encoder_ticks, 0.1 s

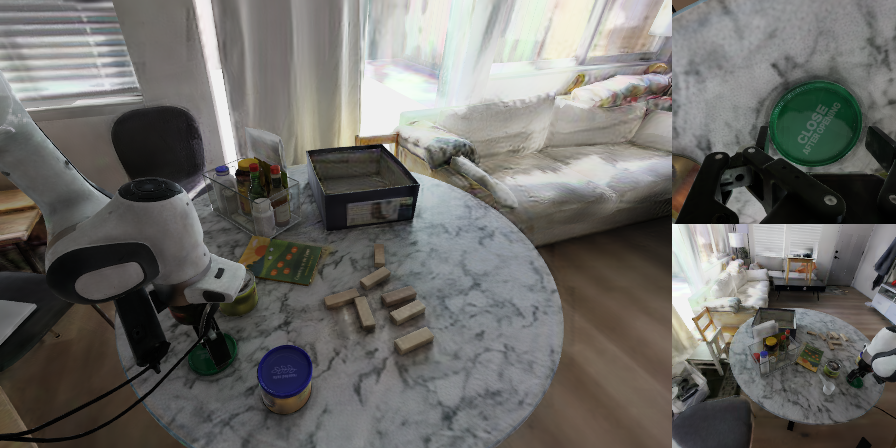R joints -13 15 -2 -151 6 169 -5, 407 -116 15, 2 0 -100, 27 96 0, 88. Camera 237 -517 565, 66 47 -58, 58 -81 0
1903,2219,2024,325,2117,3968,1987,88

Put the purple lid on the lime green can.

1919,2095,1990,317,2074,3841,2049,88
